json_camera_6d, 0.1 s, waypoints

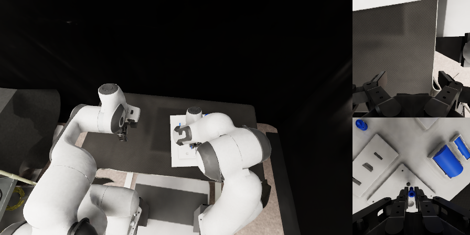R 101 180 1182, 3 66 75, 74 50 -46, 11. L -247 73 938, -1 54 84, -9 84 -54, 85. Camera 1156, 2 -53 -85
{"right": {"position": [0.101, 0.180, 1.182], "rotation": [0.677, -0.563, 0.474, 0.736, 0.495, -0.462], "gripper": 0.011}, "left": {"position": [-0.247, 0.073, 0.938], "rotation": [0.996, 0.082, -0.042, -0.092, 0.836, -0.540], "gripper": 0.085}}

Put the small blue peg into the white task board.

{"right": {"position": [0.104, 0.180, 1.182], "rotation": [0.677, -0.565, 0.471, 0.735, 0.493, -0.465], "gripper": 0.000}, "left": {"position": [-0.247, 0.073, 0.938], "rotation": [0.996, 0.082, -0.042, -0.092, 0.836, -0.540], "gripper": 0.085}}
